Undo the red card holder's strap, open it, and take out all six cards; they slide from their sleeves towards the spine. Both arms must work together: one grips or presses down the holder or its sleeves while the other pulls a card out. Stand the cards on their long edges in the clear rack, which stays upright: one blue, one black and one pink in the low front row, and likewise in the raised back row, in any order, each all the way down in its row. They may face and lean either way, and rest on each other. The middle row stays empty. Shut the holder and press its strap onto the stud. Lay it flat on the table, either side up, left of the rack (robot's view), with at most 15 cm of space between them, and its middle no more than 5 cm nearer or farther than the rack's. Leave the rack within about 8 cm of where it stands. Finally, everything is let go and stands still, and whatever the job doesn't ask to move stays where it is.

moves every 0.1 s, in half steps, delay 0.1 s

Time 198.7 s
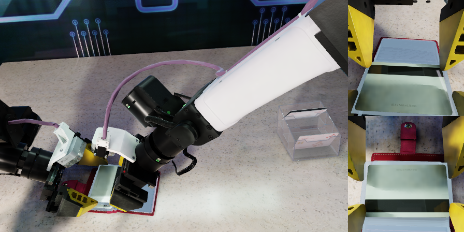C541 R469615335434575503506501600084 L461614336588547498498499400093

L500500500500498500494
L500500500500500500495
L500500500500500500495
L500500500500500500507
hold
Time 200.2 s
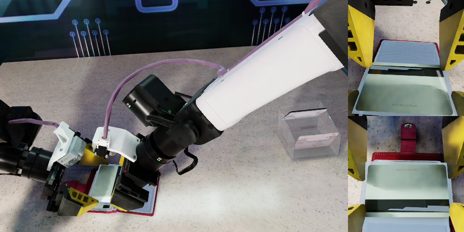C541 R469615335434575503506501600084 L461614336589546498498499400092

R516502497500498502514 L496504502
R512498499502498504512 L496504502
R508494500503500512508 L498504500
R504494500503500520500 L498504500
R504496502504500530500
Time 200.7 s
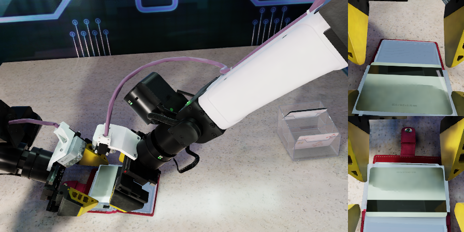C541 R469613335431573503505500600095 L461614336588547498498499400092

R502494504504500536500
R504496502504500536500
R504496502502502534500
R506502500501502524500
R510512499499502514500
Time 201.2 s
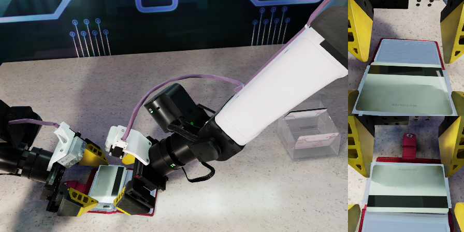C541 R470614335420560504504500600095 L461614336588547498498499400092

R510516497498502506500
R512520497
R514524495
R516524495
R516524495496504500500
R516524495496504500500
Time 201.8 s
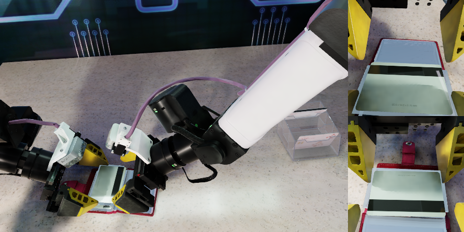C541 R470613335418558504504499600095 L461614336588547498498499400092

R512522497
R506514500
R502510502
R502512500
R504514498
